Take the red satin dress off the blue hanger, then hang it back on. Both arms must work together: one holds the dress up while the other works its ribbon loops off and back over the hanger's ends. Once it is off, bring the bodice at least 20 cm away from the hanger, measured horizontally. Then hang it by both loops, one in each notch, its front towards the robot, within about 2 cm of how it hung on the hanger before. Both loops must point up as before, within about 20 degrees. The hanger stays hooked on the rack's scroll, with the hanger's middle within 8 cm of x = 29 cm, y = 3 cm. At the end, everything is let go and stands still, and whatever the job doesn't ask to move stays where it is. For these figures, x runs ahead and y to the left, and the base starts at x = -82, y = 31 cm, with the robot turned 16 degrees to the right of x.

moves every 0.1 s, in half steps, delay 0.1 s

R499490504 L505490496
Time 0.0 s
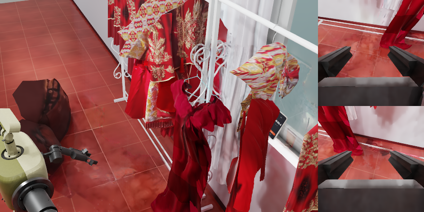C535 R511915522557568546563499423078e407857437 L386916686556569546561503421079e278857606 E500523

R492488504498498499500 L512476491502502497500
R490484507500498497500 L514472491
R490484507500500497500 L516472489502500497500
R491486506501500498500 L516472489504500495500
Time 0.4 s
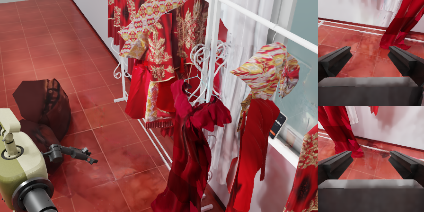C535 R510908525559565548563500422078e406857438 L388910685557567547562503422079e279857605 E500523

R491486506 L514472488
R491486506498498499500 L513474490502502497500
R492486507500500497500 L514474491
R492486507 L513474490501502496500
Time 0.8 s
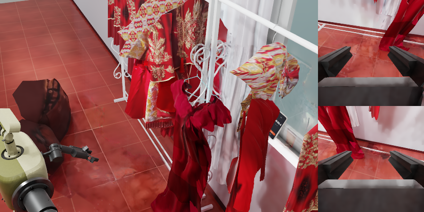C535 R509904527560564549563500422078e404857439 L389906683558566548562503422079e280857603 E500523

R490486507500498497500 L514472488
R490486507 L516472489502502497500
R491486508498500499500 L516472489504502495500
R492484507500500497500 L514472488
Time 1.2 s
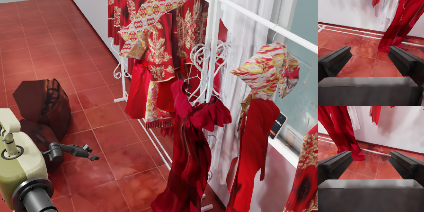C535 R508899529561562549563500422078e403857440 L391900682560563549562502421079e281857601 E500523

R491484508 L514474488502500497500
R491484508501498498500 L514472491504500495500
R492486507 L514474491e499500504
R492486507498500499500 L513474490502502497500e498500509
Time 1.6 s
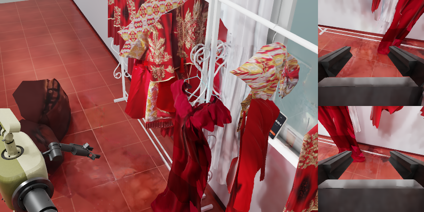C535 R508893531563560550563500422078e401857442 L394895679561561550562501422079e282858600 E500523

R491486508500500497500 L513472490
R491484508 L513472490502502497500
R491484508500498497500 L513474490
R490486507 L516472489504502495500
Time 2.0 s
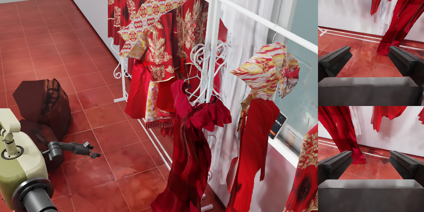C535 R506887534564557551563500422078e400857445 L396890678562559551562502421079e283858600 E500523

R491486508500500497500 L516472489504502495500
R491486508 L516470489e501500508
R492486507500498500500 L513474490502500497500e499500512
R492486507501498498500 L513472490
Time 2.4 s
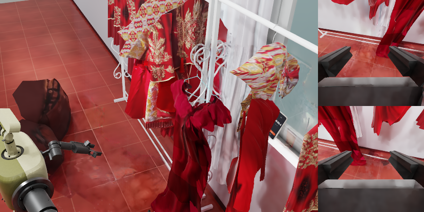C535 R506882536565555552563500422078e398857447 L398884676563557552562502422079e284857599 E500523

R492486507e485492513 L514472488502502497500
R493484510500500497500e483484515 L514474488502502494500
R493482510 L514470488
R491482508498500499500 L514470488502502497500e497480508
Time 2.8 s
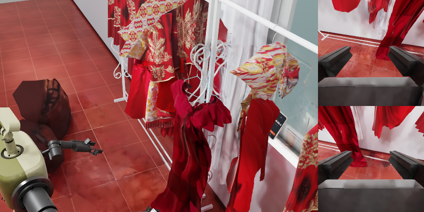C535 R505877538566554553562500422078e397854449 L400879674565555553562501422079e284855599 E500523

R491482508500498497500 L514470488e494480511
R493482510 L513468490504502498500
R491484508500500497500 L513472490
R491484508 L513472490502502497500
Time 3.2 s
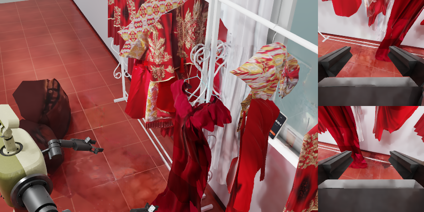C535 R504872540567551553562500422078e395851450 L402874673566553553562502422079e284852599 E500523

R490484510498498499500 L514470488502502494500e494482508
R493482510500498497500 L514470488e493482510
R491482508 L513470490504502498500
R491482508501500498500 L514468488
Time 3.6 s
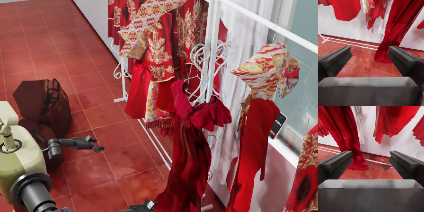C535 R503866543568549554562500422078e393847451 L404868672567551554562502421079e284848599 E500523

R493482510 L514468488502502497500
R493484510500498497500 L514470488502502494500e497484508
R491484508 L514472488e494484511
R491484508498500499500e484480511 L511474488504502498500
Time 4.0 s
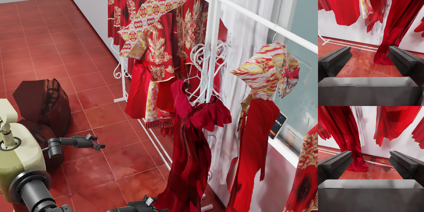C535 R502862544569547555562501422078e391843453 L406864670569548554562501421079e285845599 E500523

R490482510500500497500e483480512 L514470488
R492482511 L514468488502502497500
R493484510500498497500 L514468488502502494500e497484510
R492482511 L514470488e497484513
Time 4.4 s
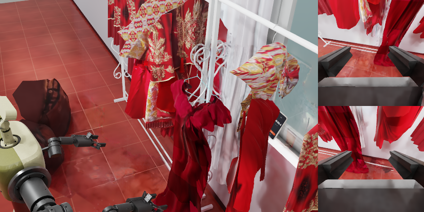C535 R501855547571544556562499422078e388839456 L409858668570546555562501421079e285842598 E500523

R490484510500500500500e507484488 L513472490504502498500
R490480510501500498500e476476522 L513468490
R491484508 L513472487502500497500
R489486512503500502500e420446602 L513472487502500494500
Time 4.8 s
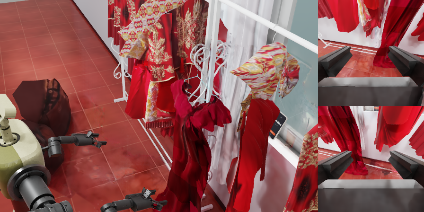C535 R500850549571542556562498422078e381833465 L410852667570544557562502422079e286840599 E500523

R490484513504500501500e461462551 L514472488e500492520
R490482513e477472527 L514470488502502497500e501492528
R490482513500500497500e493482500 L513468490
R490480513 L513470490502502497500
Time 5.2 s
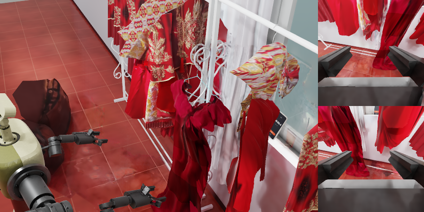C535 R500845551573539556561500421078e373826475 L412848665571542557562502422079e287839600 E500523

R490482513500498497500 L514470488
R490480513 L513470487502502497500
R490484510500498500500 L513472487504502495500e499484512
R490482513501498498500 L514470488e499484517
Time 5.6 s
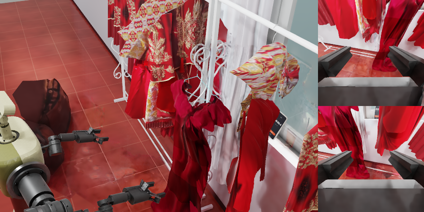C535 R499840553573538557561500421078e372823475 L415842663572539557562500422079e289836600 E500523

R490482513 L513472490504502498500
R490482513500498497500 L514470488
R490482513e500490490 L514468485502502497500
R490482513500498497500 L513472487502502494500
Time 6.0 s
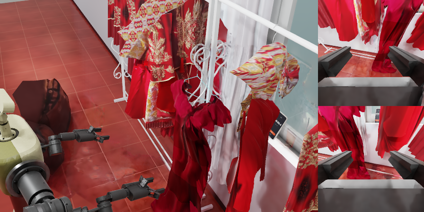C535 R498835555574535558561501421078e372820474 L417836662573536558562502422079e290833601 E500523

R490480513 L513470487e503486515
R490482513500500497500 L514472488502502497500e507486520
R490482513 L513470490
R490484513500498497500 L511472488502502497500
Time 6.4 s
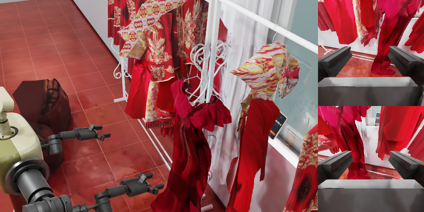C535 R497829558575532558561500421078e371817474 L419831660574534558562501421079e291831602 E500523

R490482513 L513470487
R492482514501498498500 L513472487502502497500
R491480516 L514470488e508488516
R489482514500498497500 L514472488502500497500e510490520
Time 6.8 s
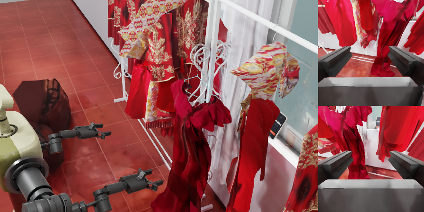C535 R496824560575530558561501421078e371815474 L421826658574532559562501421079e293828602 E500523

R490480513 L514468488504500495500
R490482513500500497500 L513470487
R490484513 L511472488502502497500
R490484513500498497500 L513474487e505490514
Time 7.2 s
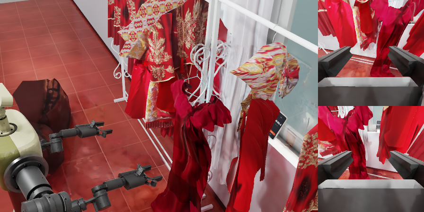C535 R495819562576528558560501420078e371813474 L422821657575529560562501422079e294826603 E500523

R492480514 L513472487502502497500e509490517
R490482513500498497500 L513470487
R490480513 L513470487502502497500
R490482513500498497500 L513472487504502495500
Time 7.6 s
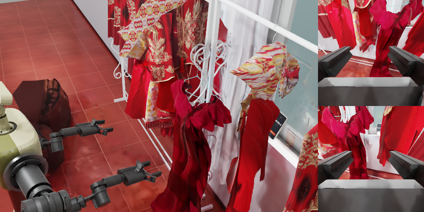C535 R494814564577525559561501421078e372811474 L425816655575527560562501422079e296824605 E500523

R490482513 L513470487e511492516
R492482514500498497500 L513472487502502497500e511488518
R492482514 L513472490
R490484513500500497500 L511474489502502497500
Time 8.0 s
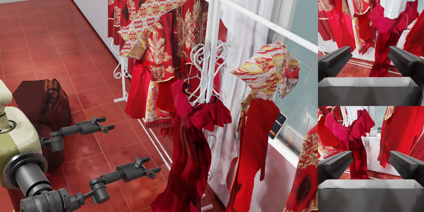C535 R493808566577523559561501421078e372809475 L427810653576524560562501421079e299822606 E500523

R490480513e503500500 L513470487e515496507
R492482514500498497500 L513470487502502497500
R492480514 L513470487
R489482514500498497500 L513472487502502497500
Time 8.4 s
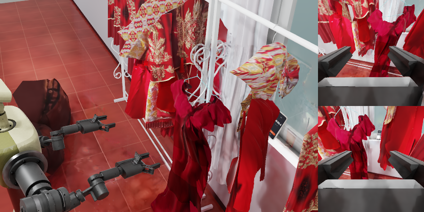C535 R492802569578520560561501421078e373808475 L429805652577522561562501421079e301820607 E500523

R489480514e503500500 L513470487504502495500e515494507
R492482514500500497500 L513472487
R492482514500500497500 L511474489502502497500
R490484513500498497500 L511474489
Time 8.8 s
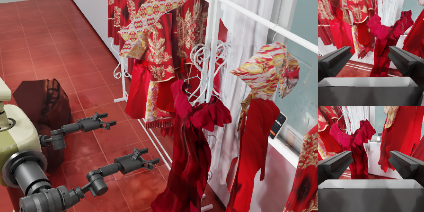C535 R491797571578517560560502420078e373807476 L431800650577519561562501421079e304818606 E500523

R490482513500498497500 L513472487502502497500
R492480514500498497500 L514470485
R492482514498498496500 L513472487502500497500
R490480513500498497500 L513470487
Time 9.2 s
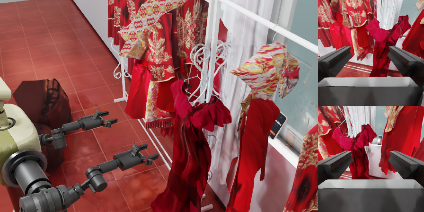C535 R491792573579515560561501421078e374806476 L433795648577517561562501421079e307817606 E500523

R490480513500500497500 L513472487502502497500e513488513
R492482514 L513470487e513492515
R493484512498498496500e516508499 L511474489502502497500
R493482512e517508498 L511474489504502495500
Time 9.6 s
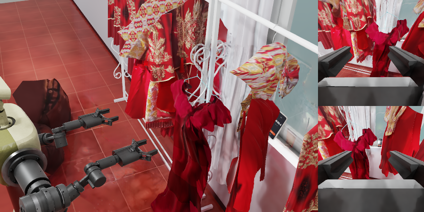C535 R490787576579512560561502420078e376805477 L435789647578515561562500422079e310815607 E500523

R493482512500500497500 L511474489
R490480513501500496500 L513472487502502497500
R490482513e522510497 L511470486
R492482514498498496500e530512497 L511472486502502497500
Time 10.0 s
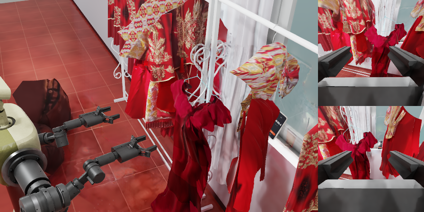C535 R488781578579509560560503420078e378805479 L437783645578511561562501421079e313814606 E500523

R493482512496498495500 L513472487
R492482514500500497500 L513472487502502497500
R493482512e524508501 L513472487e519492512
R493484512500498497500e539514495 L513474487502502497500e520492513
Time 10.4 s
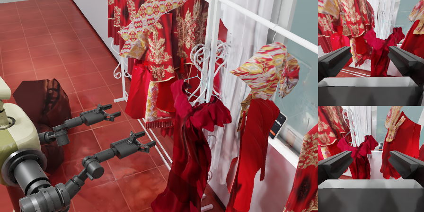C535 R487776581579508561560504420078e381806479 L439779643578509561562500421079e317812606 E500523

R494482511498498493500 L513472487504502495500
R493482512 L511472489
R492482514500500497500e530504503 L511470489502500497500
R492480514e543508500 L513472487
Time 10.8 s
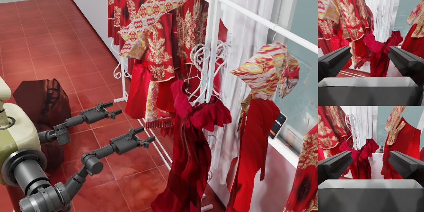C535 R486770583579504561561504421078e386806480 L441773642578507562562500421079e320810606 E500523

R494480511498500493500 L511472486502502497500
R493480512 L511472486504502495500e517490513
R493484512500500497500e534502505 L511474489e519490515
R496494509e534506498 L509482492
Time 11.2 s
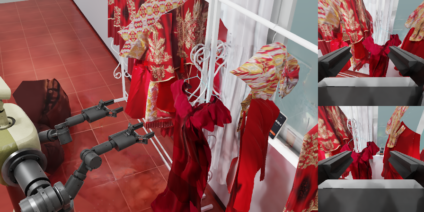C535 R485765585579502561561504421078e391807481 L443768640579503562562500421079e324809606 E500523

R499504502 L504494495
R499508502 L501498496
R499508502 L502498494
R497508500 L502498494
R497508500 L501498496
R500504500
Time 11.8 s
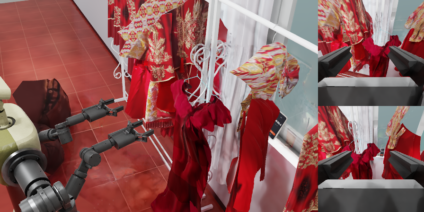C535 R485765585579501561561502421078e394807481 L444767640579503562562500421079e325808607 E500523

hold
B505500501
B510500501
B515500501
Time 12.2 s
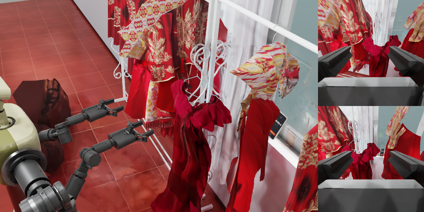C535 R486765586579502561561502421078e395807482 L444767640579503562562500421079e326808608 E500523

B518500501
B519500502
B519500502
B519500502
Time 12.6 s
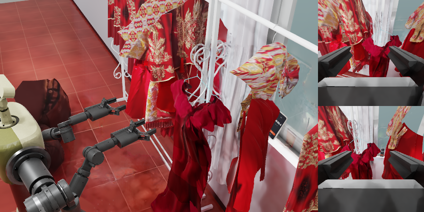C535 R489765589579502561561502421078e399807485 L448767643579503562562500421079e329808610 E500523

B519500501
B519500501
B519500501
B519500501
